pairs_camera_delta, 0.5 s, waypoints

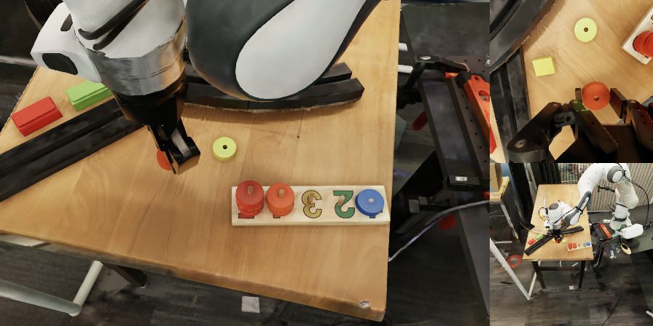R -93 -14 521, 1 47 88, 55 74 -40, 37. Camera 544, 0 -46 -89

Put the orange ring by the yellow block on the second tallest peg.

position x=+114 y=+19 z=-22 rotation rx=+1.0 ry=+8.2 rz=+17.5 grip=-17
